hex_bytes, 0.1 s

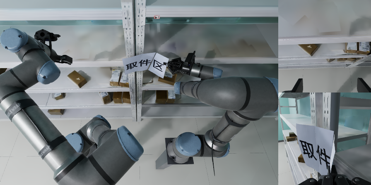R 171 733 643, -86 21 46, 47 -2 88, 3. L -396 608 532, 0 88 47, 100 1 -1, 88. Camera 1143, 1 86 50, 100 -1 0

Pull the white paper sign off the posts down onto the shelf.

801800805800800800FFF800800800800800800000
